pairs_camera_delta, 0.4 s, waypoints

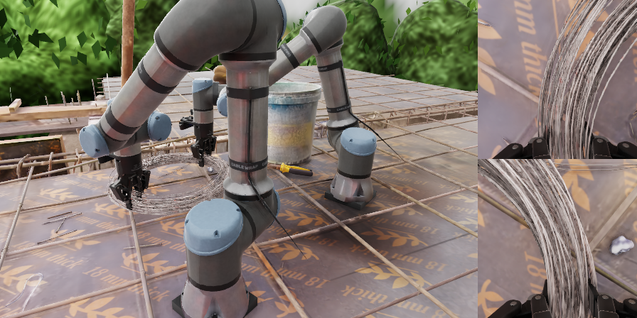R -136 12 1327, -1 92 39, 51 -32 79, 43. L -322 136 1031, -1 92 38, 51 -33 79, 38. Camera 600, 0 -92 -38

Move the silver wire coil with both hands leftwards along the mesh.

R: position x=-64 y=+44 z=-105 rotation rx=+0.0 ry=+0.1 rz=-0.4 grip=-41 | L: position x=-65 y=+43 z=-105 rotation rx=+0.0 ry=-0.1 rz=+0.0 grip=-38
